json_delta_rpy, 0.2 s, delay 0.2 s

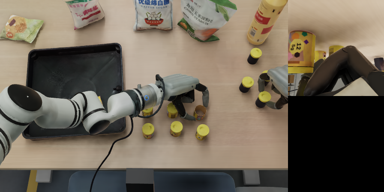R 352 -312 52, -9 42 -90, 94 34 6, 29, tips -19 95 120, -35 120 144, -32 75 86, -48 77 74, -62 75 62. L 319 -135 32, -53 -63 -57, 76 -65 1, 44, tips 4 90 125, 20 129 145, 21 76 82, 37 80 72, 54 79 61. Camera 6 -17 867, 39 3 -92, 2 -100 -3

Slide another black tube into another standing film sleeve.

{"right": {"position": {"x": -2.1, "y": 11.9, "z": 12.2}, "rotation": {"roll": 0.0, "pitch": 0.3, "yaw": 2.7}, "grip": 0.21}, "left": {"position": {"x": 0.2, "y": 2.4, "z": 20.1}, "rotation": {"roll": 0.0, "pitch": 0.2, "yaw": 0.2}, "grip": 0.48}}
